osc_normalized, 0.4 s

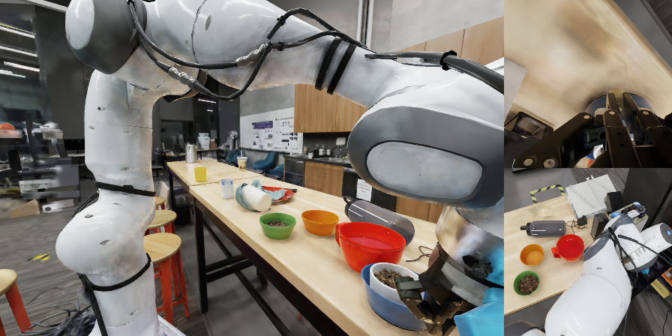R 535 136 54, -8 40 -91, -97 -26 -2, 12. Camera 440 -202 320, -50 85 -15, 87 50 -3

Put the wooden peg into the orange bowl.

[-0.324, 0.472, 0.192, -0.071, -0.036, 0.173, 1.00]
